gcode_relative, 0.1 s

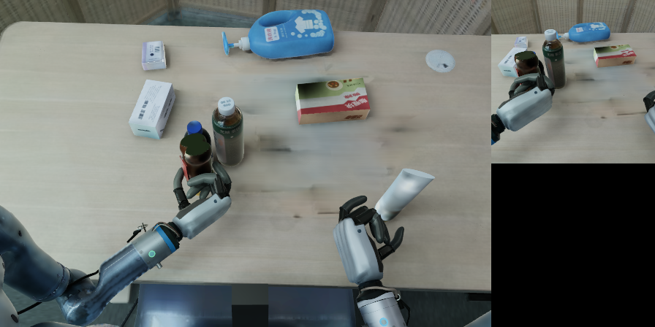R 262 -225 142, 59 -53 -61, 67 74 1, 71, tips -46 79 124, -60 139 133, -60 81 85, -71 68 75, -75 71 47. L 346 113 124, 95 25 -18, 25 -97 -4, 55, tips -10 85 125, 3 133 140, 8 93 80, 28 73 79, 49 83 86. Camera 11 7 834, 45 2 -89, 4 -100 0

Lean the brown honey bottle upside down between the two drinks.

T1 G91 G1 X0.0 Y0.0 Z0.0 A0.0 B0.0 C0.0 S77.3
T2 G91 G1 X2.0 Y-3.8 Z-0.3 A0.0 B0.0 C0.0 S9.5
